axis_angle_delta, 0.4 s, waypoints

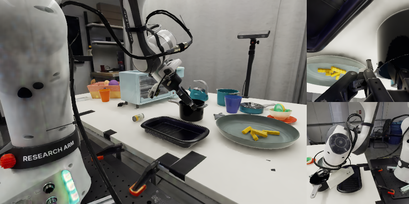R 534 -9 78, 42 -49 -76, 76 65 0, 31. Camera -65 -387 286, 67 70 -26, 71 -70 -4

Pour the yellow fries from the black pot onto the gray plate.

position: -2.0 0.0 5.9; rotation: 0.69 0.72 0.02 5.3; gripper: 8.4
